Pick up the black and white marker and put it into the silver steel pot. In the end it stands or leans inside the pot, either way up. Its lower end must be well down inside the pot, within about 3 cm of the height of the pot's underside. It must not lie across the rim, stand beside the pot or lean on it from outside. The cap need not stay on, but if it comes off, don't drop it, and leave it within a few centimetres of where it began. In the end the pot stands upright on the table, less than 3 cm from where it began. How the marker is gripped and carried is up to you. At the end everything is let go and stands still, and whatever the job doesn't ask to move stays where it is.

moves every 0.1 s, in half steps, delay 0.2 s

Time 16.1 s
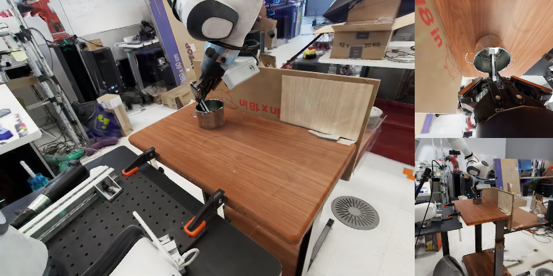C532 R491569415456583534438499422016e469440316

R510514499497500494490
R505510499
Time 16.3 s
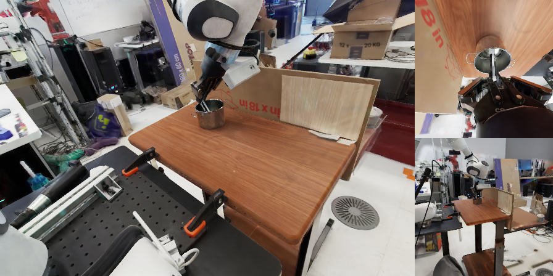C532 R491569415457584533438499422016e469440316

R502506501
hold
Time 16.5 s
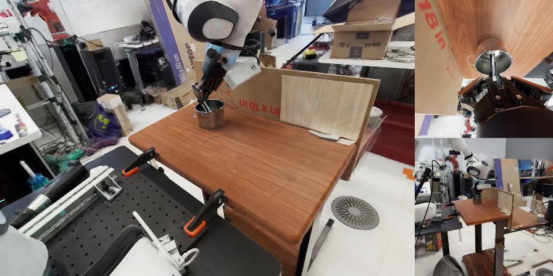C532 R492570415459585533438500421016e469440316

hold
hold
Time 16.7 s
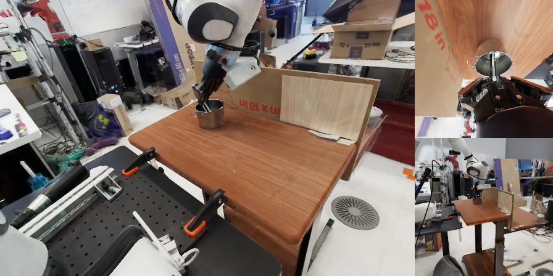C532 R492571415459585532438500421016e469441317

hold
hold
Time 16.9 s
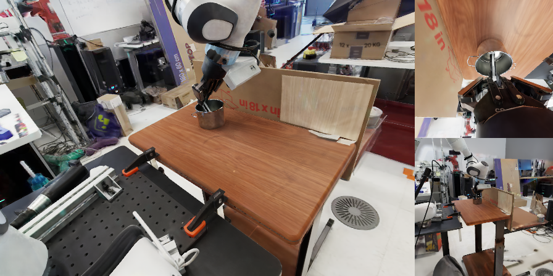C532 R492571415459585532438500422016e469441317

R501500498500500500524
R498500499500500500524
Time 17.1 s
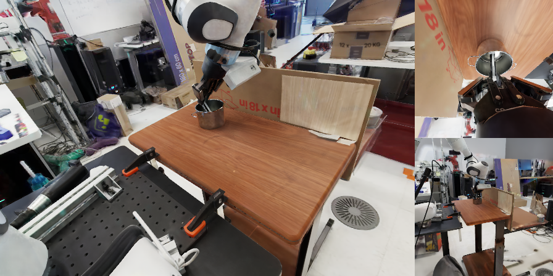C532 R492571415459585532438500422016e469441317

R498498499500500500524
R498498499500500500516
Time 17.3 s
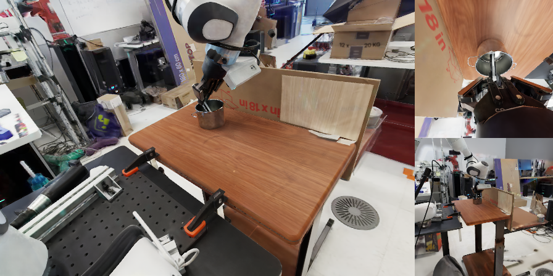C532 R492571415459586532438500422020e469441317

R498498499500500500507
hold
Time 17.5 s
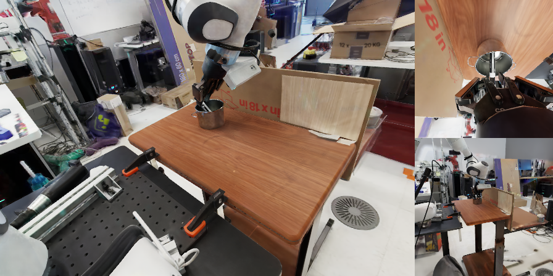C532 R492571415459586532438500422036e469441317

hold
hold
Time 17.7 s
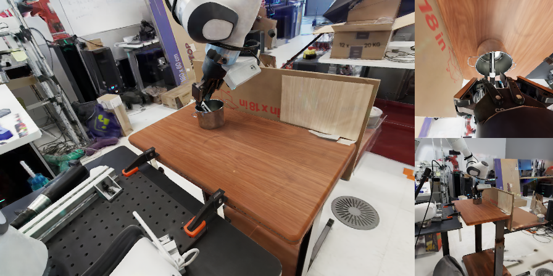C532 R493571415460586532438500422040e468441317

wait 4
R508466491
R518432485
R528392475
R533362466
R522388469
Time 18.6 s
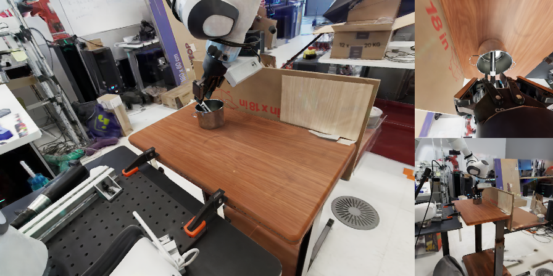C532 R494568415460586532437501422039e467439316

R509428477
R494468487
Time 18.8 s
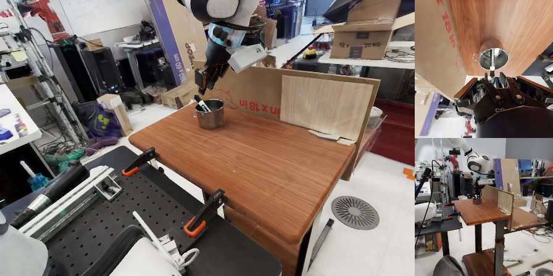C532 R497558413461586532438501422039e464435313

R486492492500500507500
R483500493500500507500
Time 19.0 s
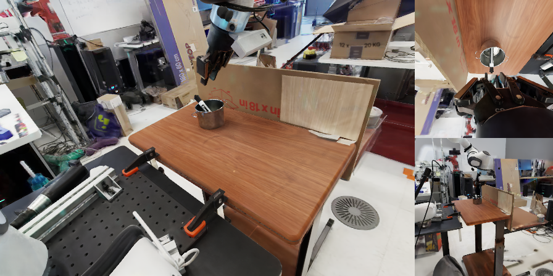C532 R499552412462587532438502422039e461432312

R486500492500500507500
R491498495
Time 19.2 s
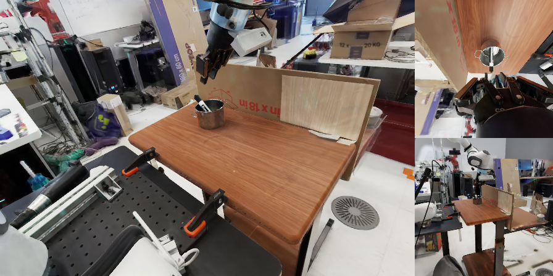C532 R499552412462587532438501422039e461432311

R494496499
R497496501
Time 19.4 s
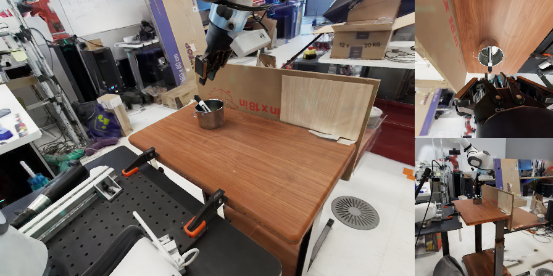C532 R498552411461587531438500422039e461432311

hold
hold
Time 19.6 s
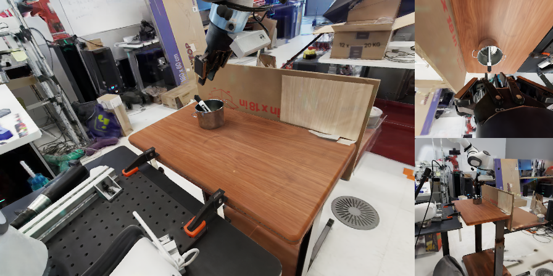C532 R498552411460586531437499422039e461432311

hold
hold
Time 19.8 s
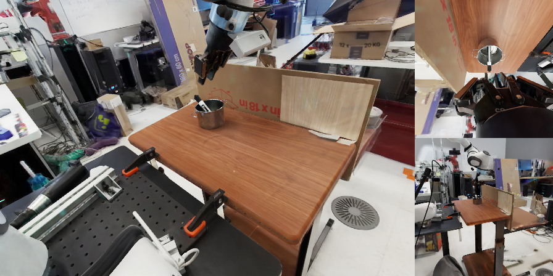C532 R498552411459586532437499422039e461432311

hold
hold
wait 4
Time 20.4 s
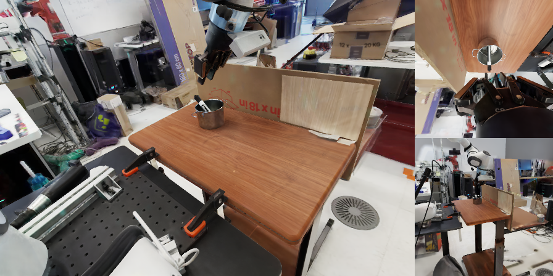C532 R497552411459586532437499422039e461432311

hold
hold
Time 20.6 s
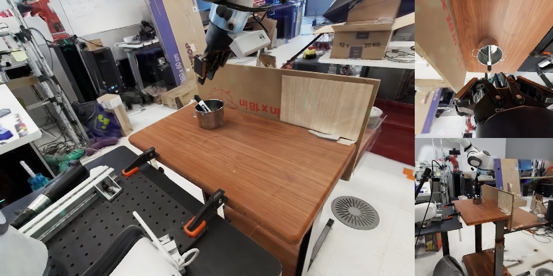C532 R497552411459586532438499422039e461432311

hold
hold
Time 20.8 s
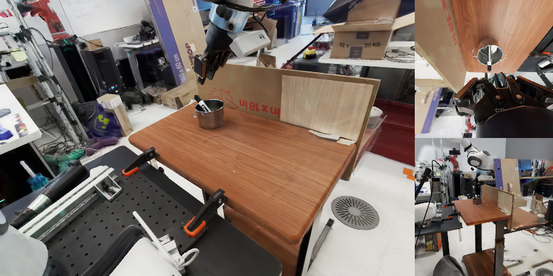C532 R497552411459585532438500422039e461432311

hold
hold
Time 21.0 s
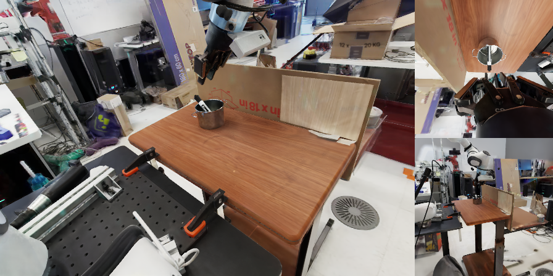C532 R497552411459585532438500422039e461432311

done
